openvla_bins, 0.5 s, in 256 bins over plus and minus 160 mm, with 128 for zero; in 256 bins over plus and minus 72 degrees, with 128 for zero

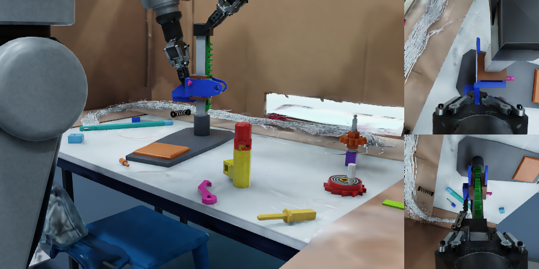R 16 -261 1021, -67 64 38, -30 24 -92, 34. L -40 -125 1099, 25 96 16, -29 23 -93, 9. Camera 272, 1 -97 -24

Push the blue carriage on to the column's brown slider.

129 128 128 128 128 128 0 130 128 127 128 128 128 0
